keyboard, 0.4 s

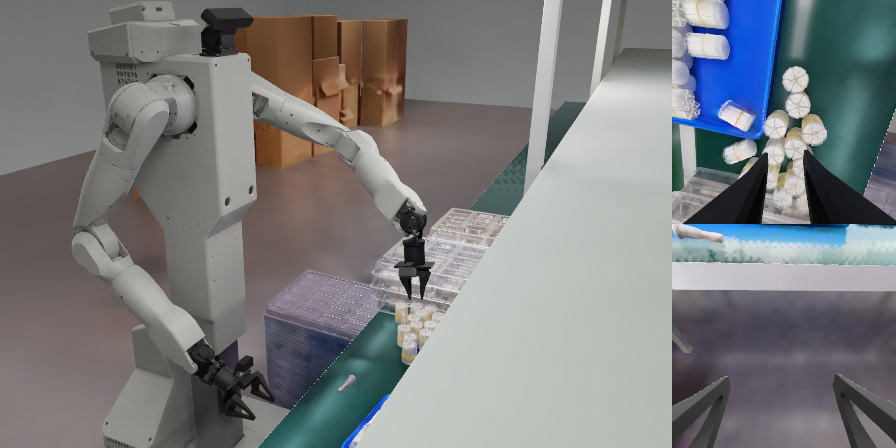R -196 1007 1361, 82 39 -42, -46 -1 -89, 89. L 223 779 1553, 5 98 -20, -94 12 31, 30. Base. Camera 955, 0 34 94, 100 0 0

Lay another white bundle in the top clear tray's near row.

R> x1 L> a8 f29 s20 i5 q2 j3 z28
